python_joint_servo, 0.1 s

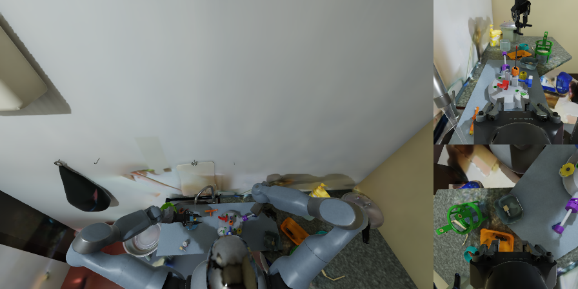R joints -90 -57 53 119 29 -7 -72, 323 -312 270, -12 -38 -92, 74 59 -33, 40. L joints 104 33 -36 -110 -74 -27 39, 360 127 221, 5 -86 -50, -100 -5 -1, 34. Camera -41 38 1313, 70 -3 -72, -5 -100 -1
right.servo_j([-1.569, -0.993, 0.920, 2.081, 0.505, -0.122, -1.258])
right.gripper.move(0.040)
left.servo_j([1.817, 0.576, -0.626, -1.914, -1.290, -0.470, 0.683])
left.gripper.move(0.034)

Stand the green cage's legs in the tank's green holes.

right.servo_j([-1.446, -0.952, 0.717, 2.051, 0.512, -0.054, -1.221])
